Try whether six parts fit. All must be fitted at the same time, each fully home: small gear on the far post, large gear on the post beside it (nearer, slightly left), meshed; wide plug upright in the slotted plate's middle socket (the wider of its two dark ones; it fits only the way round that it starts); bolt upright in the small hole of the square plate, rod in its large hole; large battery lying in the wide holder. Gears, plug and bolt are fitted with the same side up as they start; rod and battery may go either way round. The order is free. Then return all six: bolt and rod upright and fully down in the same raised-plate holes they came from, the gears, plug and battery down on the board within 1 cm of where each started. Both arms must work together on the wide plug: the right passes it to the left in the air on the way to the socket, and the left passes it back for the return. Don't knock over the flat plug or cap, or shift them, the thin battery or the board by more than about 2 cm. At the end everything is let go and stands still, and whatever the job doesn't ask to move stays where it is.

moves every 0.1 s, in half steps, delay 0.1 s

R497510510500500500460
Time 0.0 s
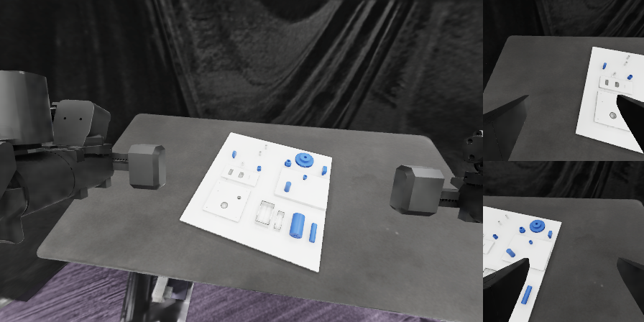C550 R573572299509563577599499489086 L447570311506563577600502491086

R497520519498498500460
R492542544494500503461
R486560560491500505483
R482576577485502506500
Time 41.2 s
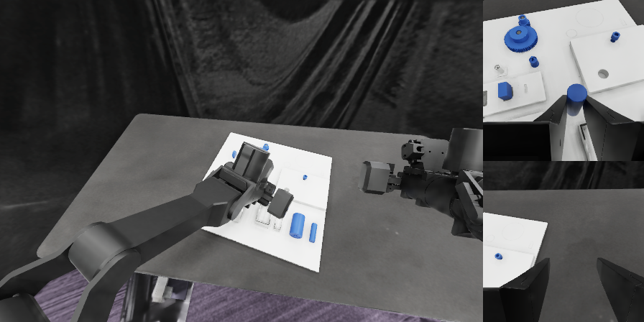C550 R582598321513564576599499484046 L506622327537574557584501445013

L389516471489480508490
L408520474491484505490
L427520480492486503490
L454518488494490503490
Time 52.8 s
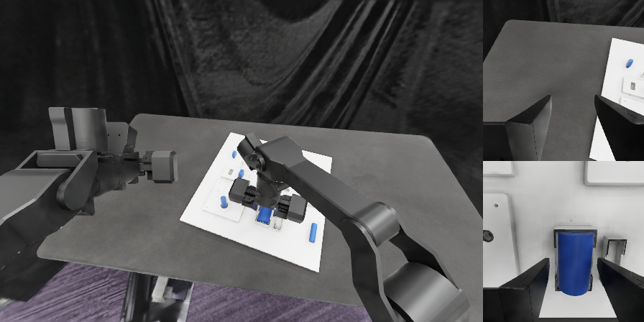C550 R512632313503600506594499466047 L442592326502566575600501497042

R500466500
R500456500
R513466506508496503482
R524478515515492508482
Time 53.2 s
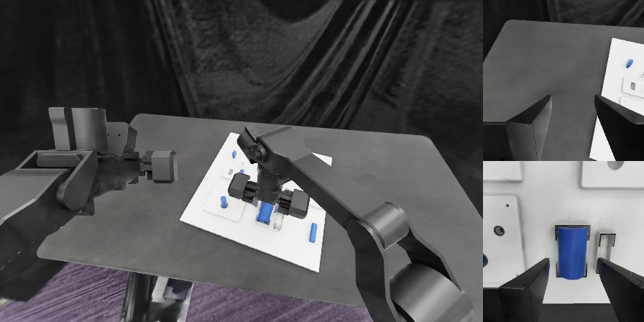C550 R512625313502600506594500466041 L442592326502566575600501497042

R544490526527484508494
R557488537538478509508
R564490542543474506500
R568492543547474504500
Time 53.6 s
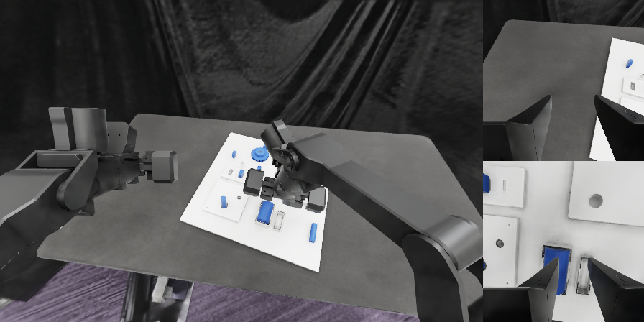C550 R523622320494595530598512482028 L442592326502566575600501497042

R568494543550476497500
R568494543552478493500
R567496543549480487500
R565498544548482483500
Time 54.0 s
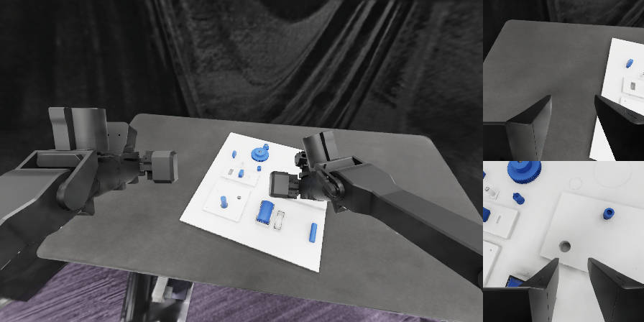C550 R537622328489580559599512502028 L442592326502566575600501497042

R552502537538486485500
R541502533532488485500
R524504525521494489500
R515508518511496494500
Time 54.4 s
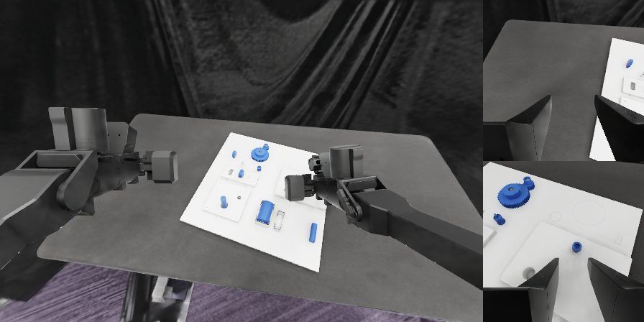C550 R546623335490566575599500513028 L442592326502566575600501497042

R505506509
R503502504
hold
hold
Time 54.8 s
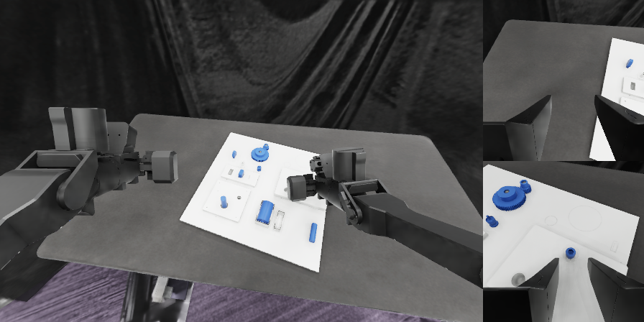C550 R546624336490564576599500513028 L442592326502566575600501497042

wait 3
R499504504
R497508506
R498518516
R495528523
R498526527
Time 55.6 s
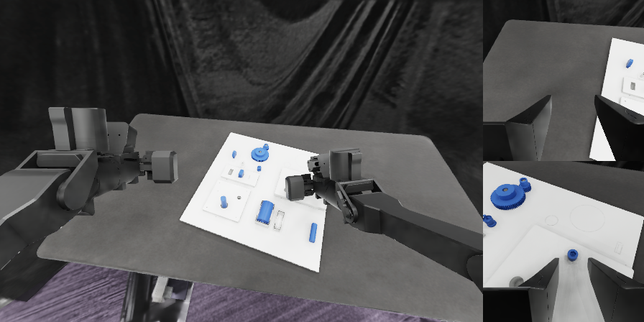C550 R546627338490564576599500514028 L442592326502566575600501497042

R497524523
R498516516500502500493
R500510512500502500493
R499504506500500500477
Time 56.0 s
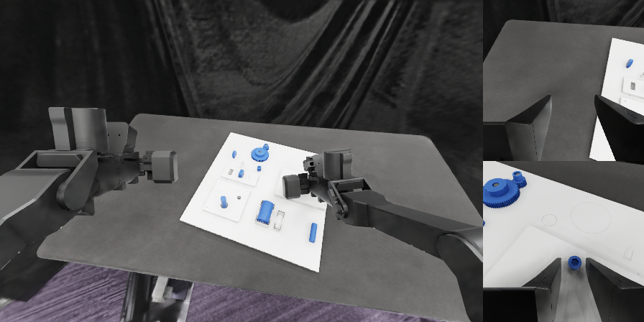C550 R545632342491565576599499513018 L442592326502566575600501497042

R500502502500500500483
R500500500500500500490
R502500500500500500492
R502496500500500500492
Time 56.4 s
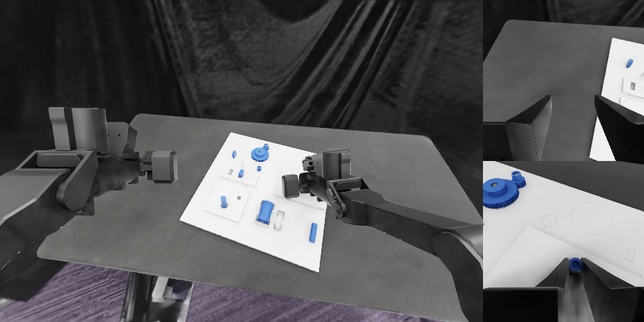C550 R545632343491565576599499513009 L442592326502566575600501497042

R500490502500500500492
R500484502
R500480500
R500474500
R500472500
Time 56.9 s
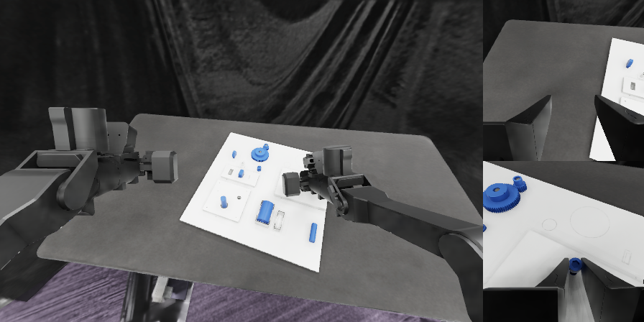C550 R545628343491565576599499513009 L442592326502566575600501497042

R500470500
R500466500
R477476493498496498492
R454484486496490499492
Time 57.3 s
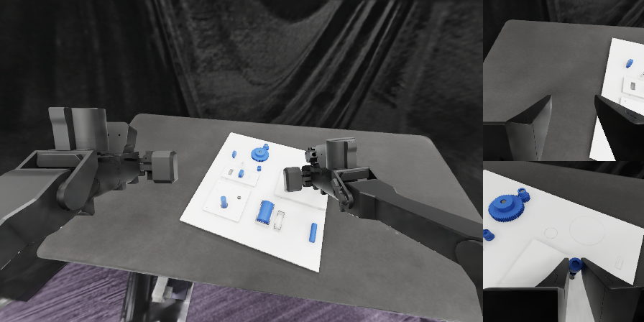C550 R545623343490565575599499513009 L442592326502566575600501497042

R414494475492480499492
R393498468490476497492
R378504462487472496492
R376506463487472496492
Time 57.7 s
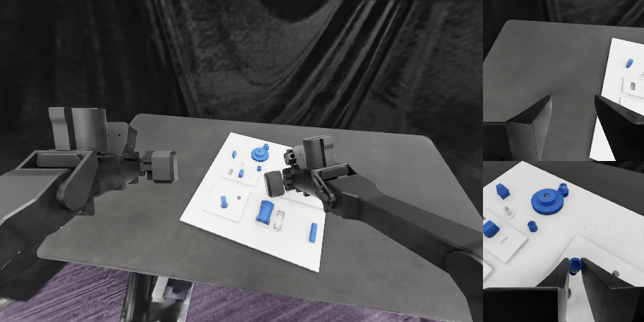C550 R524622336480570568596499529009 L442592326502566575600501497042

R378510462487474496492
R380512464489474495492
R399516469489478495492
R416518475491482495492
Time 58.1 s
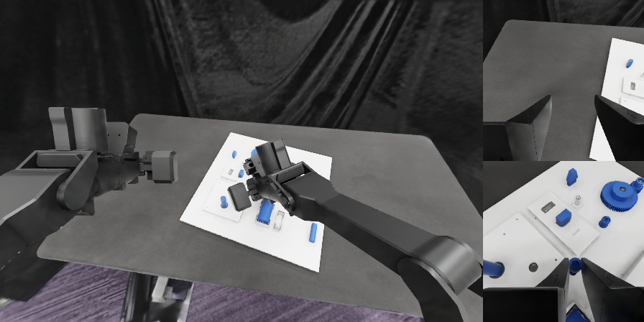C550 R503624330472576559590499544009 L442592326502566575600501497042

R447516485495488497492
R471516492498494498492
R490510497
hold
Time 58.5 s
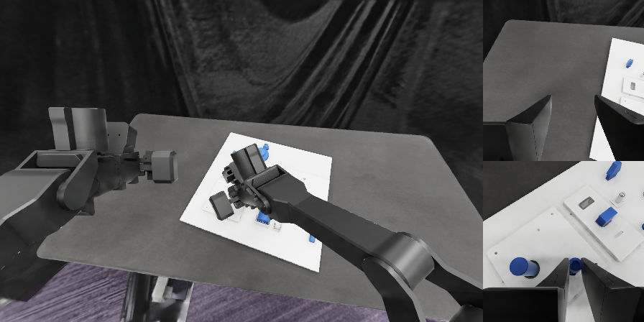C550 R494628326469578554586499551009 L442592326502566575600501497042

hold
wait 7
R500504498505500503492
R500508498507498505492
R502508500505500503492
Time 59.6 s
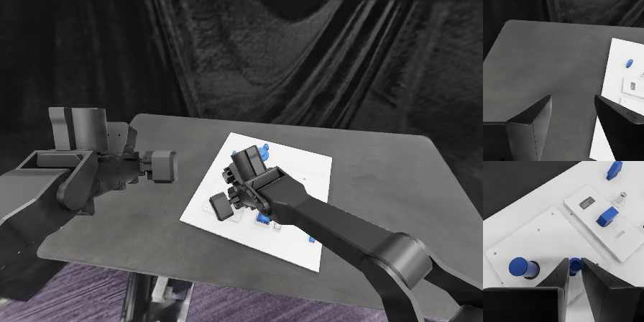C550 R494629326468577555586499551009 L442592326502566575600501497042

R502508500
R500504500
R500506502
R500504502504500501492
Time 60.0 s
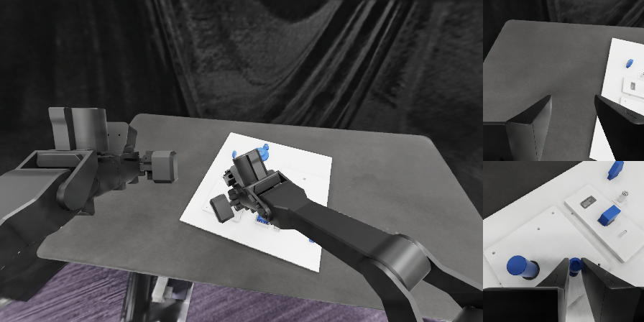C550 R494630326467576556586499551009 L442592326502566575600501497042

R500502502509500505492
R502502498517500510492
R503502495524500513492
R503506494520500511492
